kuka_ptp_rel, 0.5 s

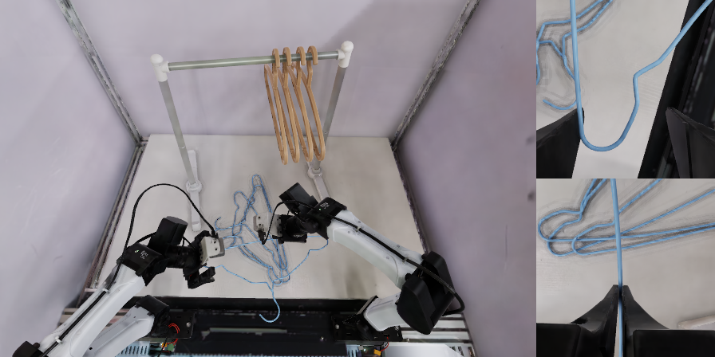R joints 43 85 68 -49 -17 -51, 229 -67 149, 10 47 -88, 98 9 16, 3. L joints -25 49 36 -46 32 40, 145 159 124, 17 -68 -71, -97 -26 2, 76. Camera -116 -4 958, 57 0 -82, 1 -100 1

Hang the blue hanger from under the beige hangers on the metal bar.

R: PTP_REL {A1 -0.27, A2 0.00, A3 -0.07, A4 0.01, A5 -0.40, A6 -0.25}
R: GRIP(0.0)
L: PTP_REL {A1 -0.42, A2 1.02, A3 -0.44, A4 1.05, A5 -0.11, A6 -0.77}
L: GRIP(7.6)
